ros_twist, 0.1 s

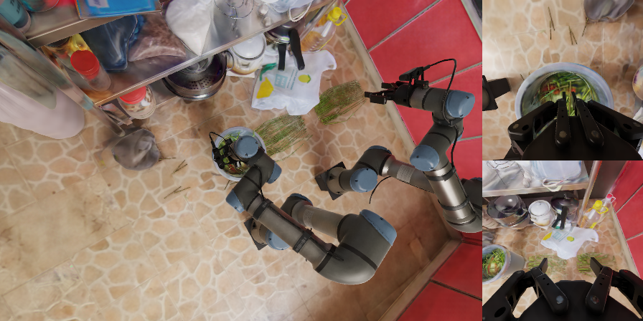R 374 -316 582, 51 0 -86, -2 -100 -1, 88. L 414 259 292, 0 0 -100, 99 -12 0, 14. Camera 415 509 1404, -4 -25 -97, -47 -85 24

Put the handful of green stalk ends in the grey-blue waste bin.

right_twist: {linear: {x: 0.000, y: 0.000, z: 0.000}, angular: {x: 0.00, y: 0.00, z: 0.00}}
right_gripper: {position: 0.088}
left_twist: {linear: {x: -0.030, y: 0.271, z: 0.019}, angular: {x: -0.01, y: 0.01, z: 0.21}}
left_gripper: {position: 0.013}
